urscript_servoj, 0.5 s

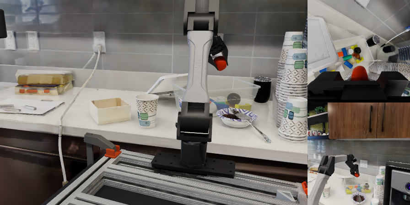R joints 6 123 120 -51 22 -19, 516 -26 209, 58 -32 -75, 14 -87 48, 37. Camera -630 -86 374, 92 27 -27, 29 -96 0
servoj([0.0983, 2.1419, 2.0958, -0.8910, 0.3827, -0.3350])
rq_move(127)

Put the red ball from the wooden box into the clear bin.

servoj([0.0238, 2.3148, 2.2390, -0.7738, 0.4324, -0.4005])
rq_move(136)
